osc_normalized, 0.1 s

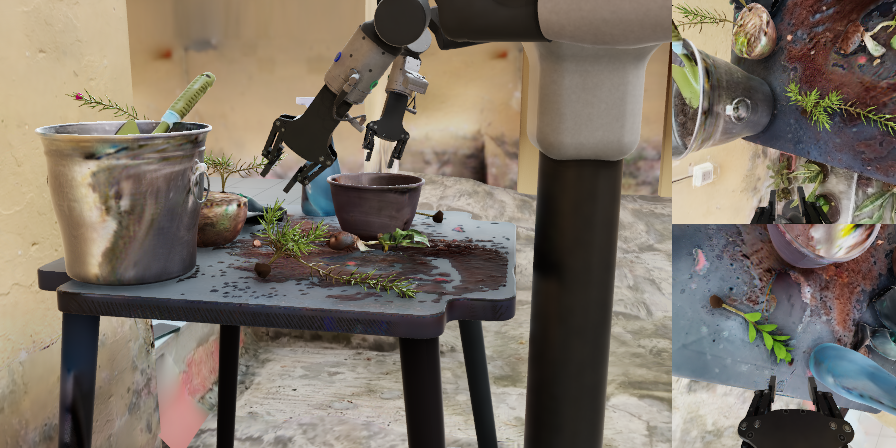R 327 -351 118, 25 31 -92, 93 18 31, 40. L 423 301 174, 59 -18 -78, -80 -2 -60, 28. Camera 244 1334 323, 10 -97 -20, -99 -10 0

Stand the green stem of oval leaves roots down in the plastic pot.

[-0.007, 0.025, -0.016, -0.056, 0.003, 0.083, -0.13, -0.016, -0.007, -0.007, 0.063, 0.035, -0.078, 0.22]
